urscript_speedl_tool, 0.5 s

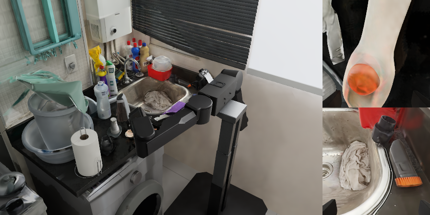R 245 1009 1793, -62 34 70, 73 -5 68, 70. L -166 1051 1276, -33 90 30, 53 43 -73, 63. Camera 1097, 0 56 83, 100 0 0

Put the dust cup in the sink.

speedl(in_tool([0.000, 0.000, 0.000, 0.00, 0.00, 0.00]), a=5) # right
rq_move(75) # right
speedl(in_tool([0.010, -0.023, -0.075, -0.02, -0.08, -0.08]), a=5) # left
rq_move(92) # left
